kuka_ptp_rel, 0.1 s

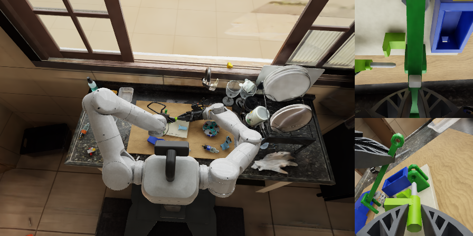R joints -30 -49 -1 -65 80 12 61, 433 -18 53, -7 96 -26, 80 -10 -59, 14. L joints 144 70 -126 -128 27 26 -44, 427 72 100, 66 -8 -75, 12 99 -1, 12. Camera -178 -25 1209, 47 2 -88, 6 -100 1

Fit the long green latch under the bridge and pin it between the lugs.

R: GRIP(0.0)
L: PTP_REL {A1 0.15, A2 0.11, A3 0.13, A4 -0.44, A5 0.18, A6 0.59, A7 -0.17}
L: GRIP(0.0)
